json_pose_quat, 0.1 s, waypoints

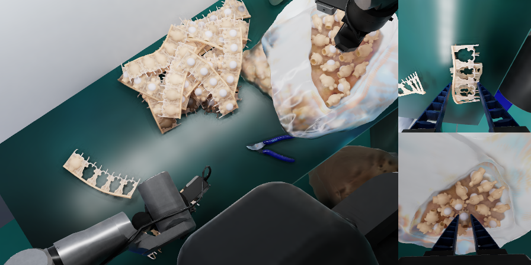R 311 -558 147, 1 0 -100, 34 -94 0, 27. L 231 38 50, 5 4 -100, -98 -17 -5, 57. Camera 139 7 1182, 19 -14 -97, -58 -81 0
{"right": {"position": [0.311, -0.558, 0.147], "rotation": [0.002, -0.985, -0.173, -0.003], "gripper": 0.027}, "left": {"position": [0.231, 0.038, 0.050], "rotation": [0.031, -0.765, 0.643, -0.004], "gripper": 0.057}}

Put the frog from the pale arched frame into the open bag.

{"right": {"position": [0.311, -0.559, 0.148], "rotation": [-0.001, -0.985, -0.173, 0.000], "gripper": 0.042}, "left": {"position": [0.231, 0.039, 0.050], "rotation": [0.033, -0.766, 0.642, -0.004], "gripper": 0.075}}
